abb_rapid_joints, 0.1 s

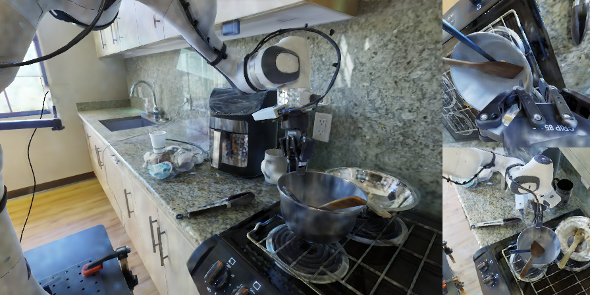R joints 23 33 -34 -96 4 120 15, 643 -110 161, -11 -22 -97, 41 88 -25, 36. Camera 134 -414 420, 59 74 -33, 78 -62 -1
MoveAbsJ [23.1,32.7,-33.9,-95.8,3.7,119.9,15.2], vmax, fine, tool0;
g_MoveTo 35.9;

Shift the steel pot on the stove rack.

MoveAbsJ [22.2,34.3,-33.3,-97.4,4.8,123.1,14.0], vmax, fine, tool0;
g_MoveTo 32.3;
